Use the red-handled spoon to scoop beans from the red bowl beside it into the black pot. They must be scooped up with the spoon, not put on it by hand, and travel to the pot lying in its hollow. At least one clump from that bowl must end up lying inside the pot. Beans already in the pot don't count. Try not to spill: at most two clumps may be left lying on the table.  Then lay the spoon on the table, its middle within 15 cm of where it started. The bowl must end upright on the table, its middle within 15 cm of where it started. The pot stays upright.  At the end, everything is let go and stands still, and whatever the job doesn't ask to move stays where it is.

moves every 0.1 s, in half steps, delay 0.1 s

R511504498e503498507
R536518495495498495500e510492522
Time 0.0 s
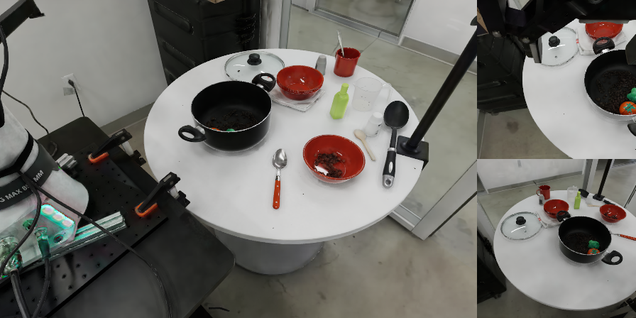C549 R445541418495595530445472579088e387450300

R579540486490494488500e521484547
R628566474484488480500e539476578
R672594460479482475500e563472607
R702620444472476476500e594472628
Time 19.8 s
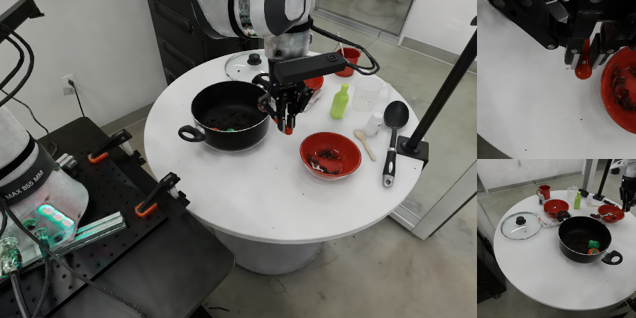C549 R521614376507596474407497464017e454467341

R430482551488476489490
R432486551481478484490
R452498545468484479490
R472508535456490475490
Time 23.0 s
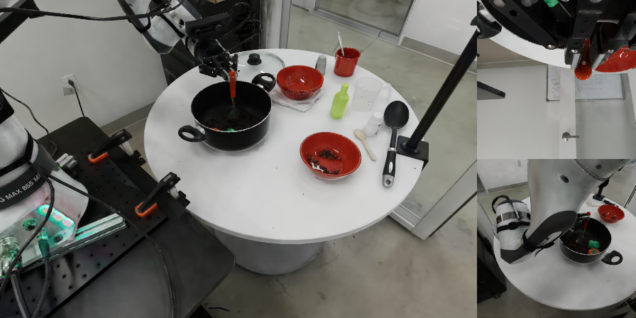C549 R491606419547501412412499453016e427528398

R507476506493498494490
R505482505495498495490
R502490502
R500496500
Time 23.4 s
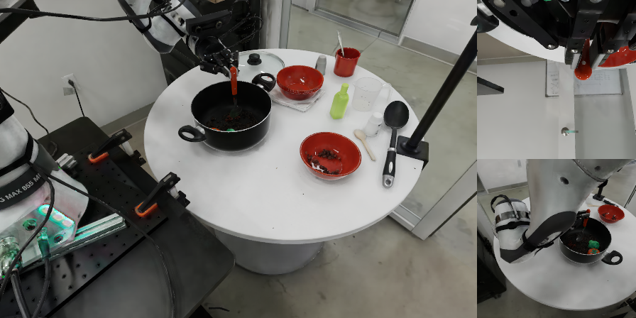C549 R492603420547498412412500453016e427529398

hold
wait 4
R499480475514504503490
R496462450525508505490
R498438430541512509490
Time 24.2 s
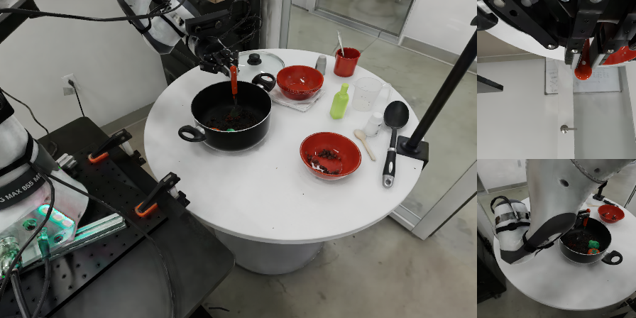C549 R492602419547498412412501453016e428524397

R496420413553518511490
R494410401561520513490
R490410394563520513490
R488432383561518511490
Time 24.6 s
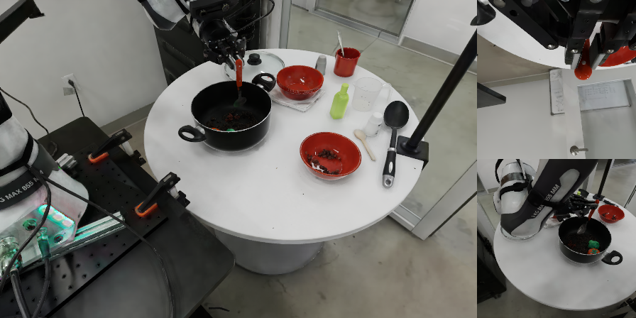C549 R497591411540520410408506461016e434502390

R489456375559516510490
R481480396545512507490
R483500396542512507490
R488516401542512505490
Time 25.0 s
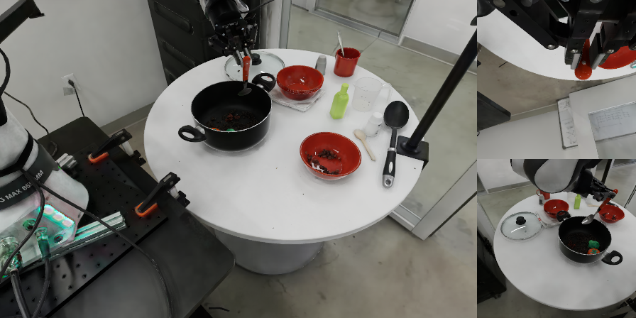C549 R501585398533540415406509468016e438479376

R491524408542514505490
R498524403544516505490
R502520402546516506490
R504518405546516506490
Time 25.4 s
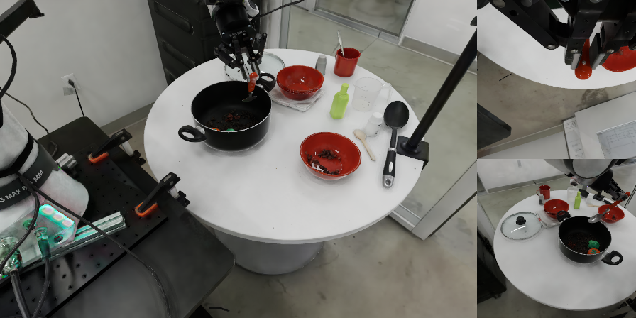C549 R506589384527556422404511475016e440469364

R506518405544516505490
R507520409544516505490
R510524412542516507490
R499518434536512505490
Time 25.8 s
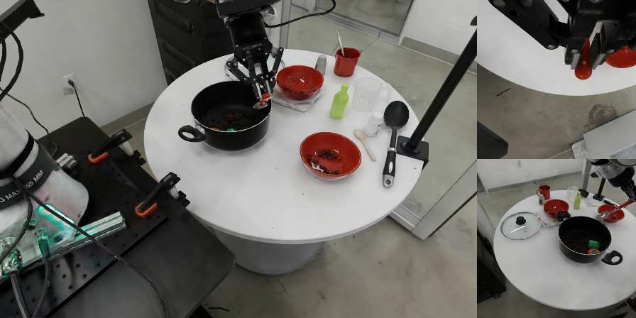C549 R512593372522568430403513482016e441463355

R499526438538512506490
R498534442543514507490
R494532452540512506490
R494542450545516507490
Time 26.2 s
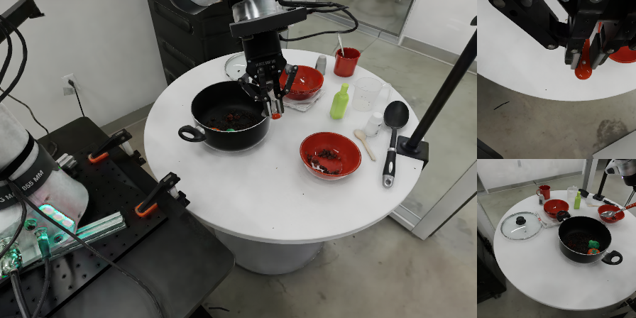C549 R516598362517578440401513488016e442461347

R493552456551518509490
R492564460555518510490
R496572458555520510490
R494554472543516507490
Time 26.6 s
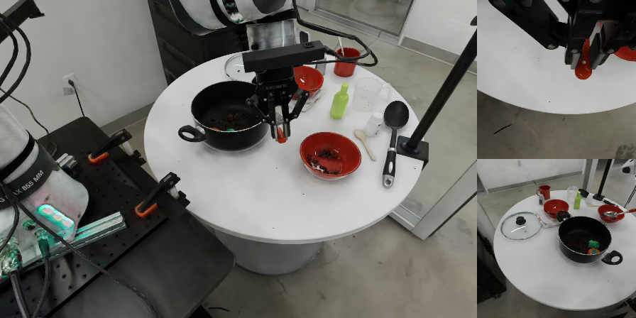C549 R518607355510590458400509497016e446461341

R499558477542516505490
R504564482544516505490
R502556488540514504490
R507566487536514505490
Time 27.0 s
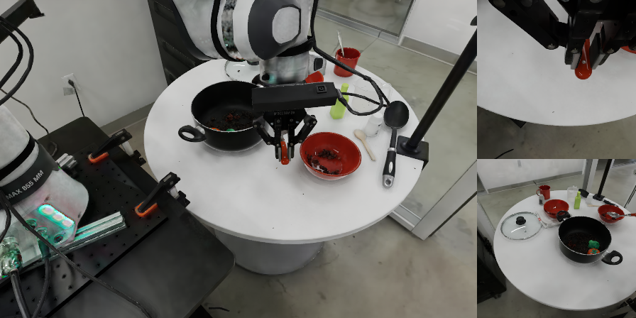C549 R520616349504596474400506504016e452463336

R509576496532512503490
R509570506528512502490
R505580515524510501490
R502586521522510501490
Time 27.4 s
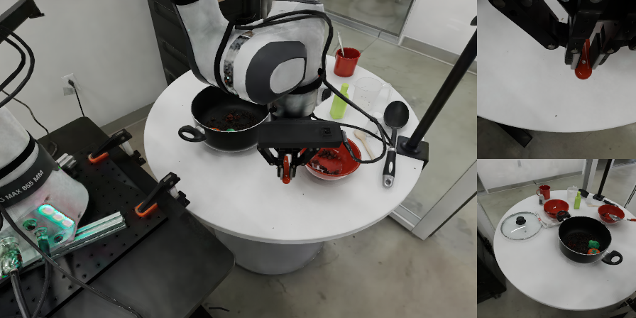C549 R521627346501599485400502508016e460469332

R501570523518510500490
R499576524518510500490
R499574522518510500490
R500562520516510499490
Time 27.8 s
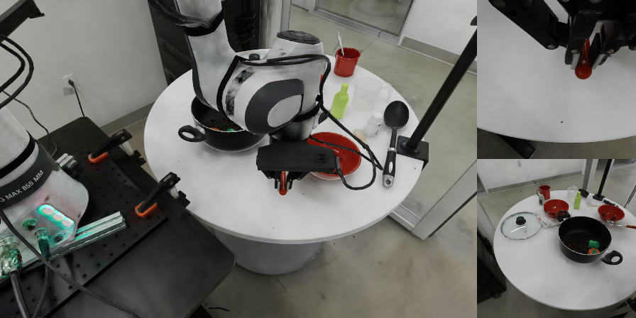C549 R520639347500600490400500509016e467477332

R500558518515510499490
R500550518515510497490
R502542519513510497490
R503534517513508497490
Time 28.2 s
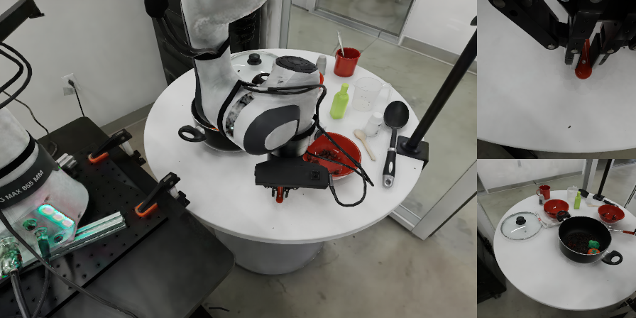C549 R518648348499600494401499510016e472484331

R503528513511508498490
R506520511509508498490
R506516509509508498490
R504512509509508496490
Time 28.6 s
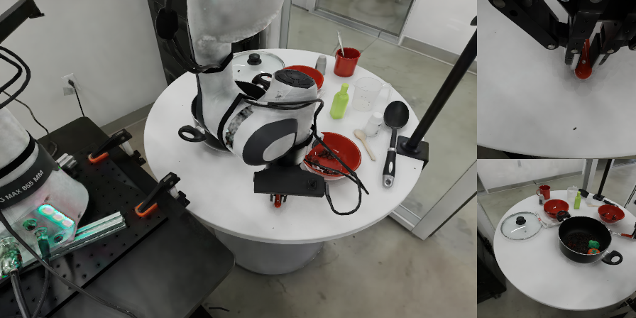C549 R518652348498600495401498511016e475487331

R498510508509508496490
R494508507507508495490
R497504505507508497490
R497502505505508497490
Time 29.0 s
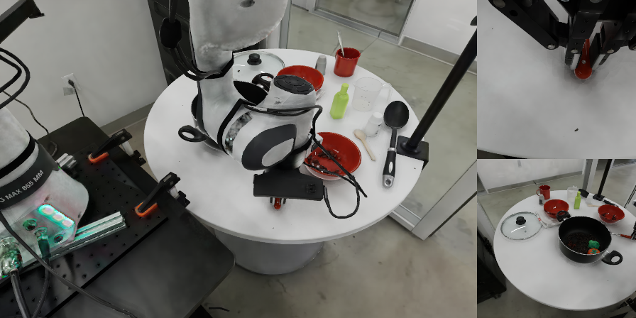C549 R518654348499600496401499511016e475489331

R497500505505508497490
R497498505505508497490
R497498505505508497490
R497498505505508497490
R497498505505506497490
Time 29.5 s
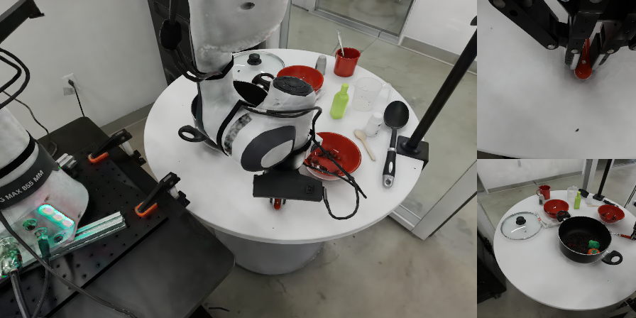C549 R518654348499600497401500512016e476489331

R495498505
R495498503502502500524
R495498503500502500524
R496498501500500502524
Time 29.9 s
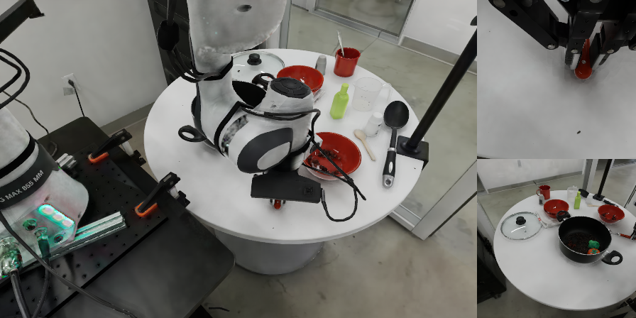C549 R518654348500600498401500514026e476489331

R498498502500500500515
R502496502500500500505
R502496502
R502496502
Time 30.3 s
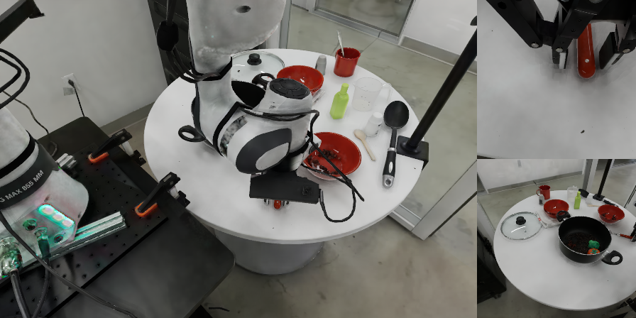C549 R517654349500600499401500514041e475489331

R502496502
R502496502
R502496500
R502496500
R502496498
R502470498
R500444498
R495408495500500500540
R484380487500500502540
R473362474497500504540
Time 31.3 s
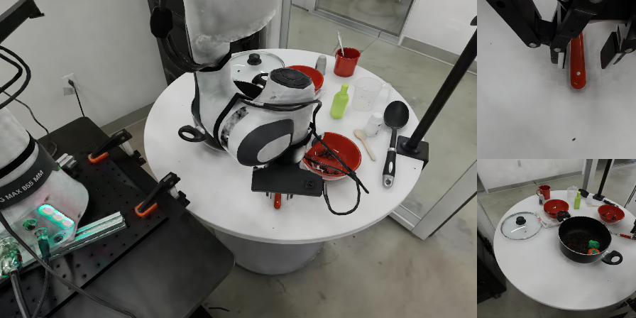C549 R519646350502600500401502514053e471483329

R466352466497500505535
R463364464497498505526
R462378466497498504516
R467418473497496504506
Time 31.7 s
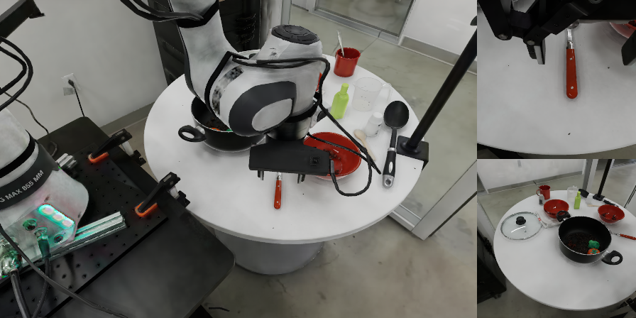C549 R518627348501600500401501516089e461469324

R472452478
R479480485
R484494488
R490498490
